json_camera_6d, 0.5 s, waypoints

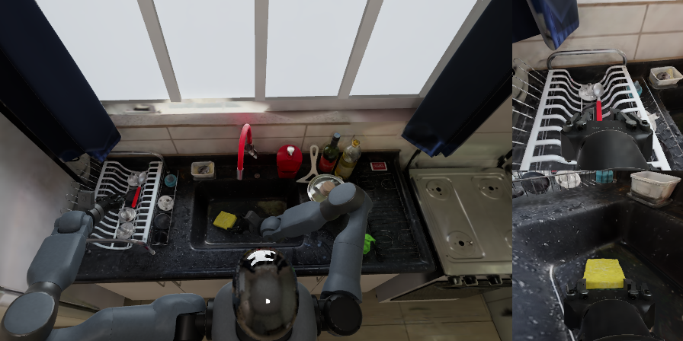R -123 251 1380, -64 5 77, 50 -73 46, 66. L -557 103 1191, 6 -24 97, 100 8 -4, 32. Camera 1232, 0 -54 -84
{"right": {"position": [-0.123, 0.251, 1.380], "rotation": [-0.585, -0.679, -0.444, 0.498, -0.733, 0.464], "gripper": 0.066}, "left": {"position": [-0.557, 0.103, 1.191], "rotation": [0.066, -0.968, -0.242, 0.996, 0.078, -0.042], "gripper": 0.032}}

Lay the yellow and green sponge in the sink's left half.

{"right": {"position": [-0.119, 0.261, 1.388], "rotation": [-0.601, -0.680, -0.420, 0.502, -0.730, 0.464], "gripper": 0.063}, "left": {"position": [-0.558, 0.103, 1.191], "rotation": [0.066, -0.968, -0.242, 0.996, 0.078, -0.042], "gripper": 0.032}}
